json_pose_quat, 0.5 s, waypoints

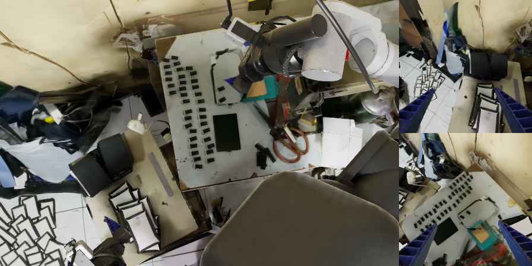R 343 -319 248, 54 15 -83, 25 -97 -1, 103. L 343 223 122, 81 -11 -58, -14 -99 0, 103. Camera 179 -5 1042, 14 -15 -98, -74 -67 0
{"right": {"position": [0.343, -0.319, 0.248], "rotation": [0.042, -0.948, -0.120, -0.291], "gripper": 0.103}, "left": {"position": [0.343, 0.223, 0.122], "rotation": [0.031, 0.887, -0.062, 0.458], "gripper": 0.103}}

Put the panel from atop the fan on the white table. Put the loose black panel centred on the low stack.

{"left": {"position": [0.296, 0.169, -0.002], "rotation": [0.008, 0.898, -0.077, 0.432]}}
